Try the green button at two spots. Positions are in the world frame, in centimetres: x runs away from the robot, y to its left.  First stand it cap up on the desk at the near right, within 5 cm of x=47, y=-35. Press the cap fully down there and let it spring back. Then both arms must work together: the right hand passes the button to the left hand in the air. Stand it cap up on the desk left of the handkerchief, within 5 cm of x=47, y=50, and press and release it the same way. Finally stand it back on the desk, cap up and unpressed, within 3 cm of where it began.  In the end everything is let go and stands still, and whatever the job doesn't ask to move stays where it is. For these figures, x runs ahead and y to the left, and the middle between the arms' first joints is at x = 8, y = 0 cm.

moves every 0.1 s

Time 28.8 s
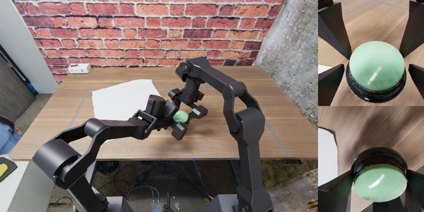C547 R523636359485598488560499420069 L520634356569551552562496421086

L501500501
hold
hold
L501500500500500500495
L500501500500500501495
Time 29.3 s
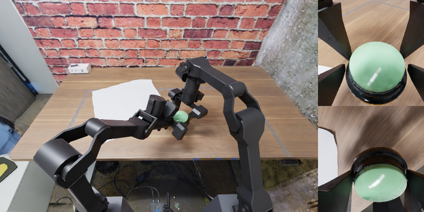C547 R523636359485598488560499420069 L520634356569551552562496421081

L500500500500500500490
L500500501500500500490
L500500500500500500490
L500499500500500500490
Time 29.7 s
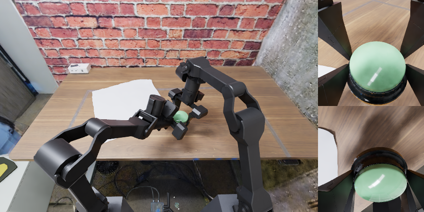C547 R523636359485598488560499420069 L520634356569551552562496421072

L501500500500500500495
L500500500500500500490
L500499500500500500495
L500500500500500500495
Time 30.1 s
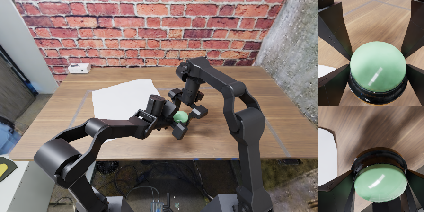C547 R523636359485598488561499420069 L520634356569551552562496422070

L500500500500500500495
L500500500500500500505
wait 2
R500500500500500500517
R500500500500500500517
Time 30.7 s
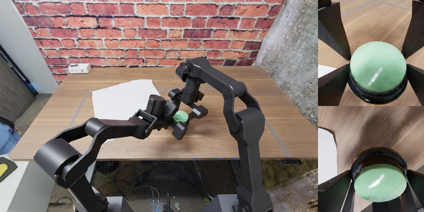C547 R523636359485598488561499421082 L520634356569551552562496421070

R499500500500500500511
hold
hold
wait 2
R506498504502499498500
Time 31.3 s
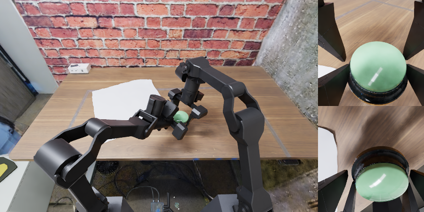C547 R523636359485598488561499420085 L520634356569551552562496421070

R511496507503498497500
R526488511506496495500 L495499496
R539483512508494492500 L489501492
R551477503510492490500 L473502489500495500500
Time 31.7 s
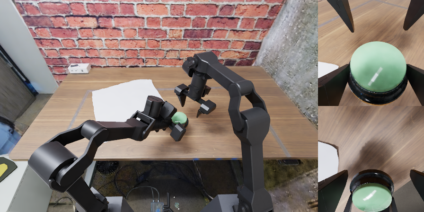C547 R535631363494600496565501424085 L517634354569551552562496422070

R558474495512491489500 L460502488500490500500
R560474489512491488500 L445502493500485500500
R561474487512491488500 L438502498500483500500
R560474486512491488500 L434505503500481500500
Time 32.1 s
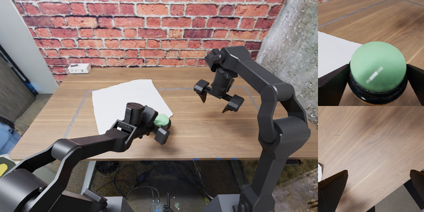C547 R559620359508599512575502434085 L495634352556551565577497436070

R560474486512490488500 L434505505500481500500
R554476488511491489500 L434504506500481500500
R548479488510492490500 L435504505500481500500
R532486492507495494500 L435505504499482500500
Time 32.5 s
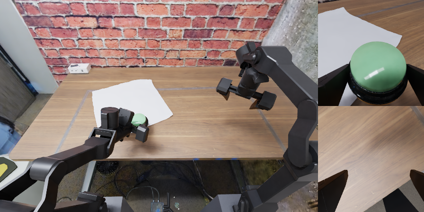C547 R580612355519594528582500443085 L469635354537551578591497459070

R521491495505497496500 L434504505500482500500
R509496498 L435504505500482500500
R502499499 L435504505500481500500
L435505504500481500500
